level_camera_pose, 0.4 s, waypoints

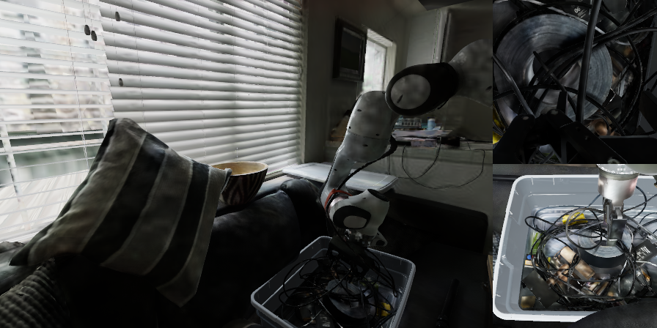R 329 590 772, -22 96 19, -72 -29 63, 72. Camera 415, -1 21 98, 100 3 0
R582648443478596519428471563072

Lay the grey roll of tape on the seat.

R577669447478596519429471564072
